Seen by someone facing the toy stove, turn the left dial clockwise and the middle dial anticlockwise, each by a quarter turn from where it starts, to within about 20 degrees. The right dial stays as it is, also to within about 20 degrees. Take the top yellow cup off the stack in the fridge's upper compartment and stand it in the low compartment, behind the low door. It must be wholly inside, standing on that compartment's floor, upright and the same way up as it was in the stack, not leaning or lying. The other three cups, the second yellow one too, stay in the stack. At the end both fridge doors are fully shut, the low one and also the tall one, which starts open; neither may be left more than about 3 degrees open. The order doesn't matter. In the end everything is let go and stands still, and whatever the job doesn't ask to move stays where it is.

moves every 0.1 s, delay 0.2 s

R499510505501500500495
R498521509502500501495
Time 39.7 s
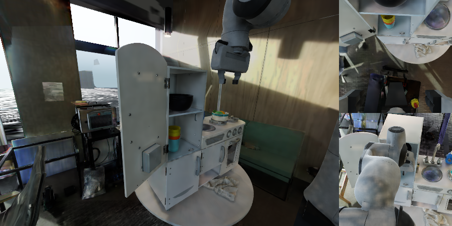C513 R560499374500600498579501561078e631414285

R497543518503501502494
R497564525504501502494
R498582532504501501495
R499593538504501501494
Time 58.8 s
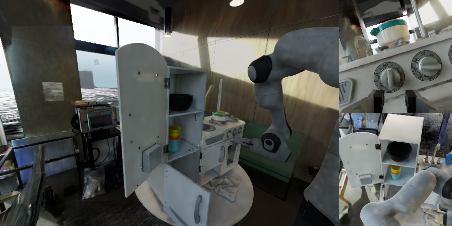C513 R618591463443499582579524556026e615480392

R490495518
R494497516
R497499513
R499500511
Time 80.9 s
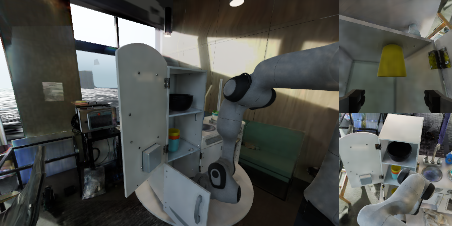C513 R526642408423533554442500418076e587508387

R499503501
R499502501
R499502501
R499502502
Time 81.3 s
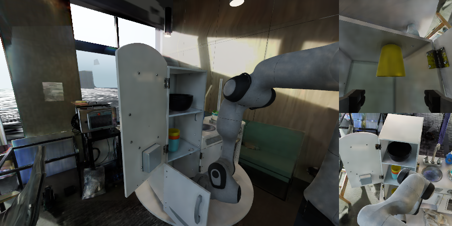C513 R525642407422533554443499418076e587508387

R499502502
R499502502
R499502501
R500503501
R500503500
R500503500
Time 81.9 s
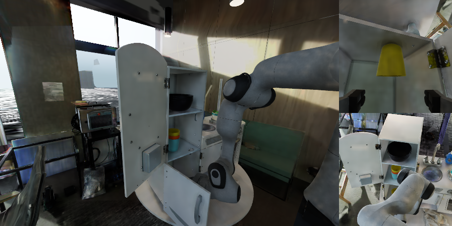C513 R525642408422533554443500418076e586508387

R500503499
R500503499
R500502499
hold
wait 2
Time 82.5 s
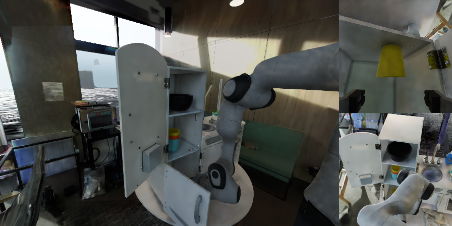C513 R525643408422533554443499418076e586509387

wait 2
R505490498499499497495
R510480495497498494495
R522459490493495488494
R533439486490493483494
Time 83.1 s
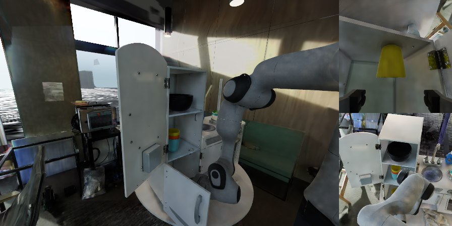C513 R525643408423534554443499418067e586505387

R540419480488490478494
R544406475488488475494
R537404462489485472494
R529407449490482471494
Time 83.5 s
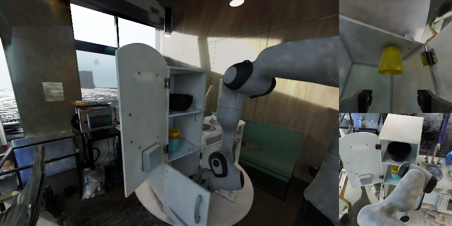C513 R532630405426552542451501413061e586487388

R510417433492477469494
R494427421494472467494
R481438415496470467494
R475445413497469468494
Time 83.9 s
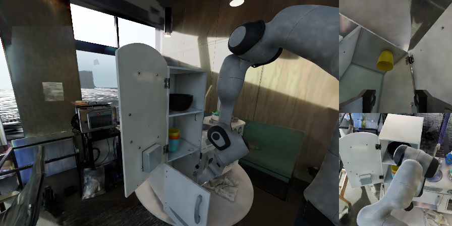C513 R538608392439577521471504404039e580459380

R468459419498472474494e440460430
R465470426499475479494e443475432
R465483437500481485494
R466493447501485488494
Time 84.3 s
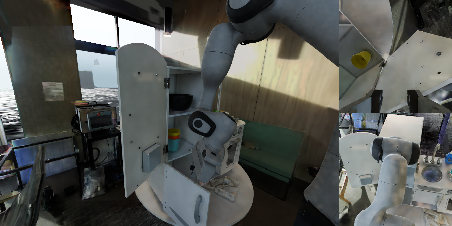C513 R526594368460591502504504400034e564445362

R480507468501491491494
R495520486501495493494e473517480
R511533503500499495494e478524493
R520541511500500496495
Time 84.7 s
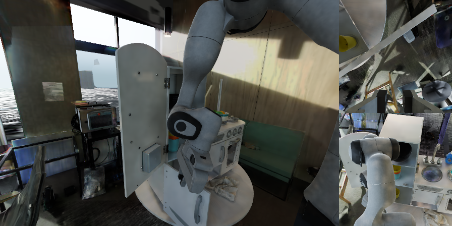C513 R514593353467594498520505402011e552445349

R521535511499501497494
R519525509499501498496
R516514508499501499495e496508502
R514506508e499501500
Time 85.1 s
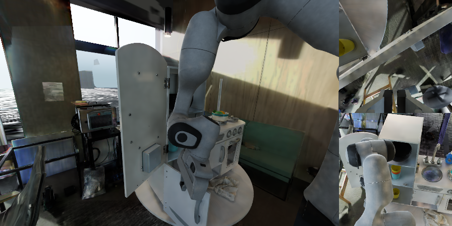C513 R519602357470595499520505402000e548450348

R516501510501501501500
R519499511502501502500
R526498516504501503507
R531497522505501504500
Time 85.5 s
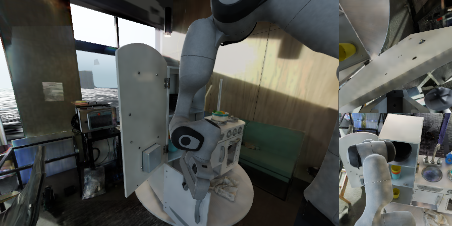C513 R521605362469595500519506402000e547453349

R534496532507501506500
R534494540509501508500
R530492547511502509500e509492505
R525492551512503511500e509494507
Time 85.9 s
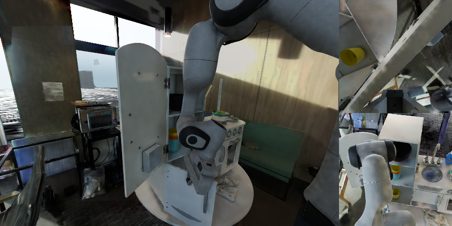C513 R527606372463593506516513402000e548453350

R516492551513503512500
R509493550513503512500
R502496543513503513500
R498499540513504513500
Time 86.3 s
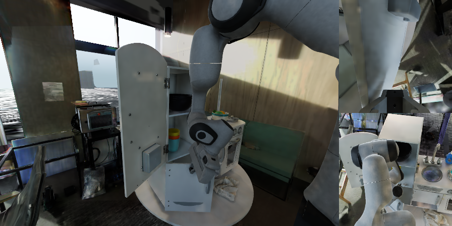C513 R530604390452586518511526404000e550453352

R496502533512504512500
R495504529511504511500
R497505522509504508500
R498504517508503507500
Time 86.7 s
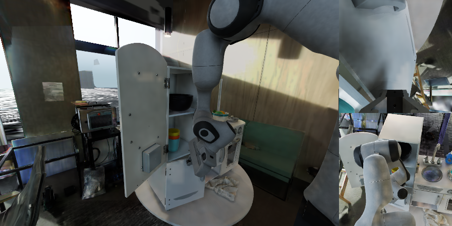C513 R527602401440576527504537407000e550454355

R502504511506503504500
R505503507504503502500
R507503504503503500500
R507502504503503500500
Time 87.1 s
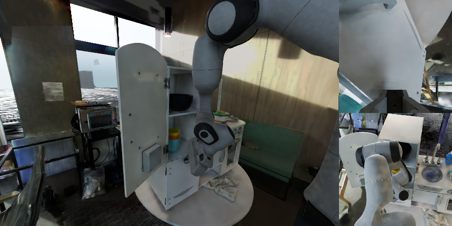C513 R524603404436571531501541409000e550456356

R508502504503503500500
R508502504503503500500
R507502504503502500500
R506501503
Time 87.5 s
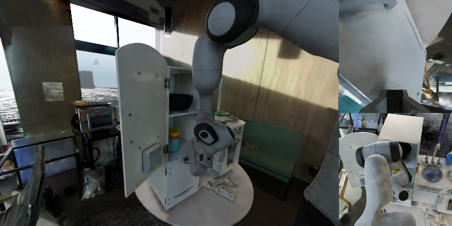C513 R525603404437570532500542409000e550457357

R504500501
hold
R499499498
R498498497
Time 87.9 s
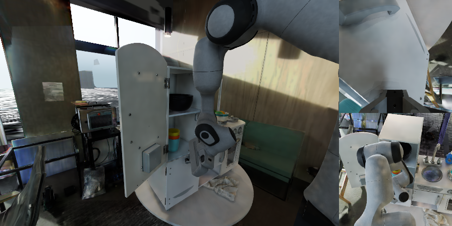C513 R527604406437570534499544410000e551457358

R498498497
R498498497
R498498497
R499498497
R499498498
R500498499
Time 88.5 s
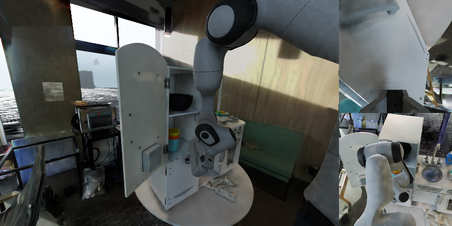C513 R526604405437570534499543410000e551457358

R500498499
R500498499
R505490492
R510482484
R516462473499499500500
R518444464498498501500
R512421462496495502500
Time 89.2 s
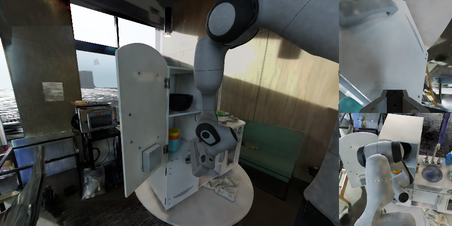C513 R528601403437570534499543410000e553452356

R505404463494492504500
R501394466493491504500
R500390468491491504500
R500391468491492504500
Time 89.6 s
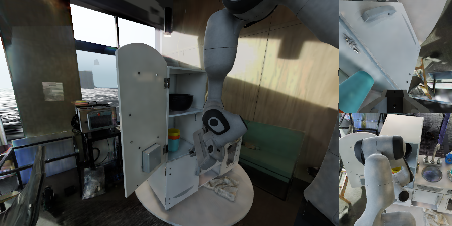C513 R530580394433569528504540409000e564434348

R500394467491492504500
R500397466491492504500
R500399465491491504500
R500400466491491503500
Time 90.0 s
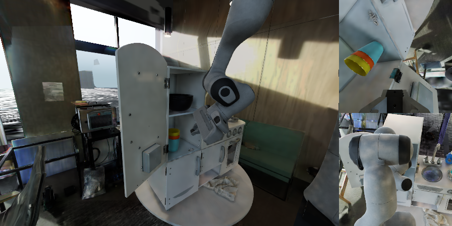C513 R529548388428568516512534407000e587415332

R500401466491492503500
R496403467492493500500
R493406467494493498500
R484411468496492492500
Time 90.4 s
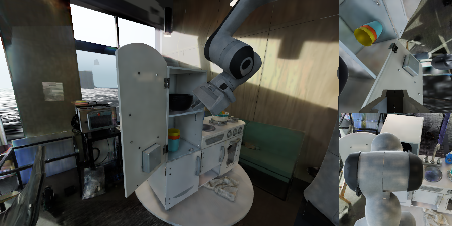C513 R527518380425566501522526406000e613408314

R477416469498491488500
R468423473499491481500
R461429479501490475500
R449434486503490468500
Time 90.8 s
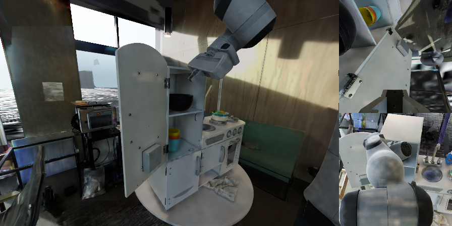C513 R520491369432573491536522409000e629410298

R439437490504489463500
R431443496505489462500
R424448503505489463500
R419464520505489469500
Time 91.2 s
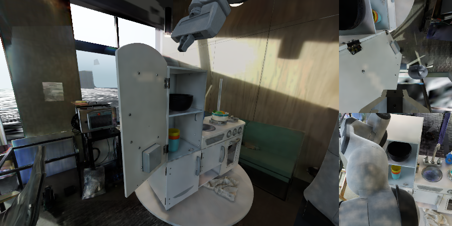C513 R508469359462592490555514418000e622410295

R416477534505490474500
R416493549505490481500
R417503556505491485500
R431514549504493489500
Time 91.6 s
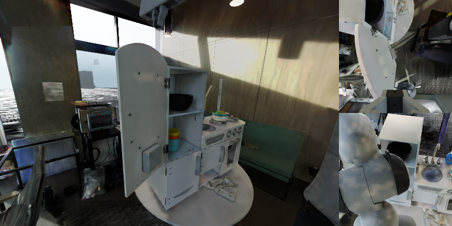C513 R488458360490599495570504429000e602408309

R445521538504496492500
R469531520503498495500
R489538506503500496500
R501532499503501498500
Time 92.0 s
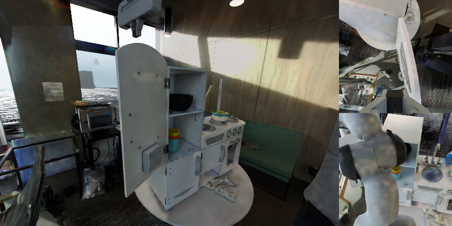C513 R472464371498600497576499435000e585412325

R507525497504502499500
R510516496505502500500
R512509496505502500500
R513504495505502501500
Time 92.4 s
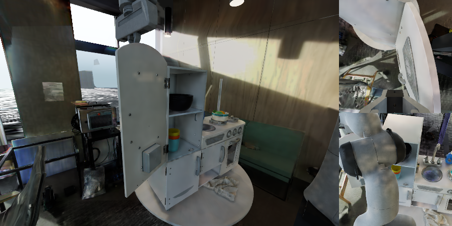C513 R472473370501600496577497436000e583413327

R513501494504502501500
R515501491504502501500
R517502489503503501500
R524503485502503501500
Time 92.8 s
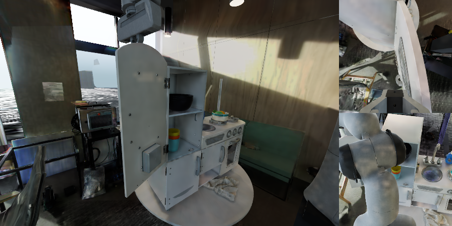C513 R476473368501600498577498436000e586412324

R531503480502503502500
R544502479502502502500
R554502480502502502500
R565501486502502502500
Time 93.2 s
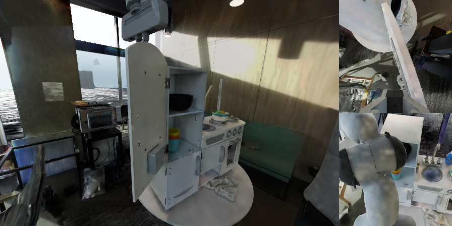C513 R482473363502600499577498436000e593409317

R572501492502503502500
R574502503502503503500
R574502512501503503500
R570502523501502503500
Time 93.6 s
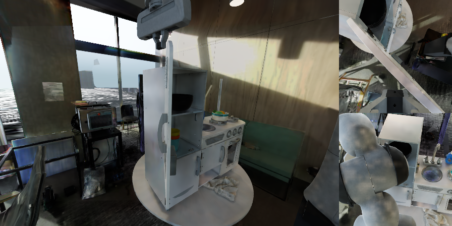C513 R501473360503600499577497436000e605408307

R566503531501502503500
R558503539501502503500
R552503545501502503500
R541502550501502502500
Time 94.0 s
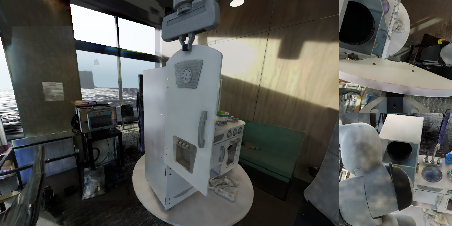C513 R521473368502600499577498436000e616408298

R534502554
R524502555502502500500
R516503556503502499500
R506504554502501499500
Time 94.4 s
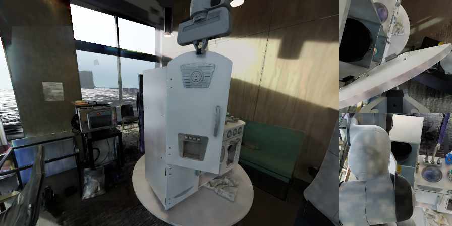C513 R533473381499600498576499435000e618408298

R499503554
R495503551502501498500
R493503549502501497500
R492503544502501497500
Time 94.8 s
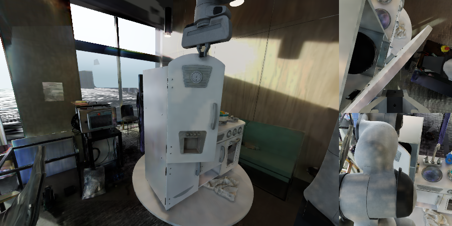C513 R536473392498600498576500435000e615408302

R492503540502501498500
R492502535502501498500
R493502531502501498500
R495501525502501498500
